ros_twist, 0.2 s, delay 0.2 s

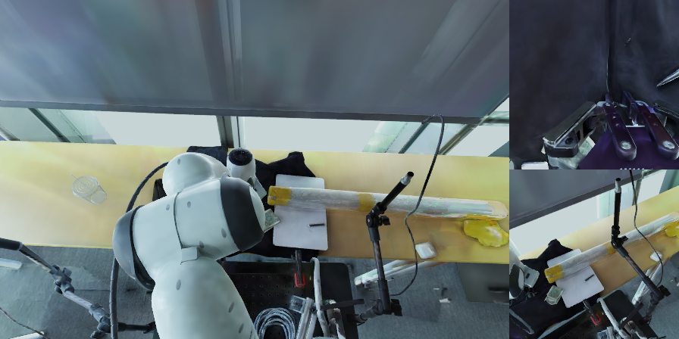R 563 80 29, 0 0 -100, 100 1 0, 23. Camera 145 13 1029, 50 3 -87, 6 -100 0

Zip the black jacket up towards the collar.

twist: {linear: {x: -0.005, y: 0.134, z: 0.004}, angular: {x: 0.00, y: 0.00, z: 0.00}}
gripper: {position: 0.000}
